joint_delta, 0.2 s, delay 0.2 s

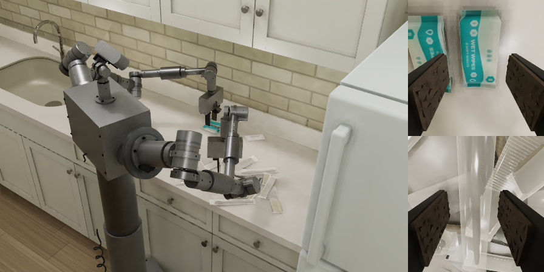R joints 149 -102 -108 -68 31 110 -5, 430 -61 33, 0 0 -100, 80 -60 -1, 40. L joints 29 89 -62 -59 -46 97 28, 598 260 59, 1 1 -100, -95 -32 -1, 47. Camera -553 -1268 1275, 48 67 -56, 81 -59 0

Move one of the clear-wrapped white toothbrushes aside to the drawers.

R496498500505497493497495 L506501500499501497498499
